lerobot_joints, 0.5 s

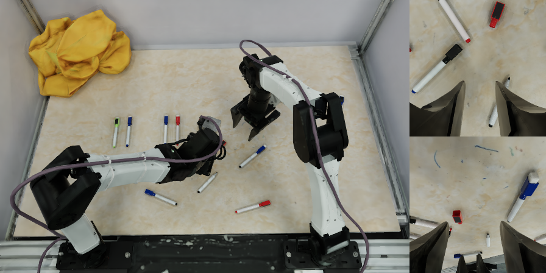R joints 21 126 103 -69 -4 68, 365 -118 61, -6 7 -100, -74 -68 0, 60. L joints -56 97 55 -11 -23 -25, 263 11 65, 62 -25 -75, -38 -92 -1, 33. Camera -162 -22 975, 48 3 -87, 0 -100 -3
{"right_j1.pos": 21.1, "right_j2.pos": 126.3, "right_j3.pos": 103.5, "right_j4.pos": -68.7, "right_j5.pos": -4.0, "right_j6.pos": 68.1, "right_grip.pos": 70, "left_j1.pos": -55.7, "left_j2.pos": 97.1, "left_j3.pos": 54.8, "left_j4.pos": -10.5, "left_j5.pos": -22.5, "left_j6.pos": -24.8, "left_grip.pos": 39}

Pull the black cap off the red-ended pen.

{"right_j1.pos": 21.6, "right_j2.pos": 124.6, "right_j3.pos": 101.8, "right_j4.pos": -69.4, "right_j5.pos": -4.1, "right_j6.pos": 67.0, "right_grip.pos": 70, "left_j1.pos": -49.3, "left_j2.pos": 113.8, "left_j3.pos": 75.6, "left_j4.pos": -24.3, "left_j5.pos": -35.5, "left_j6.pos": -46.4, "left_grip.pos": 43}
